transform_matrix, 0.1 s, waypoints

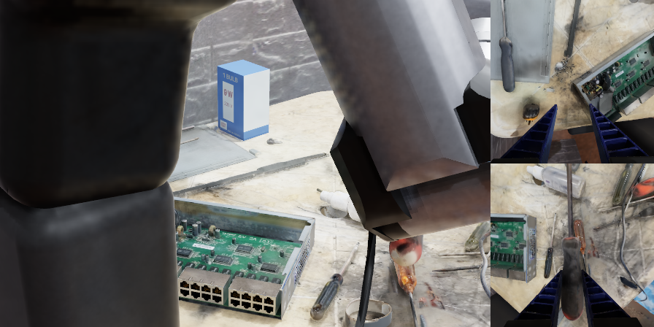R 327 -98 115, 13 32 -94, 61 -77 -18, 31. L 166 329 122, 28 -20 -94, 5 -97 23, 51. Camera -301 -571 544, 57 70 -42, 78 -63 0
right matrix: 0.781 0.611 0.131 0.327 0.551 -0.772 0.319 -0.098 0.296 -0.177 -0.939 0.115; gripper: 0.031
left matrix: 0.958 0.049 0.284 0.166 0.110 -0.973 -0.205 0.329 0.266 0.227 -0.937 0.122; gripper: 0.051

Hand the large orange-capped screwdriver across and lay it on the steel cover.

right matrix: 0.887 0.433 0.163 0.345 0.295 -0.801 0.520 -0.015 0.355 -0.413 -0.838 0.127; gripper: 0.000
left matrix: 0.938 0.018 0.346 0.236 0.174 -0.887 -0.428 0.233 0.299 0.462 -0.835 0.148; gripper: 0.058
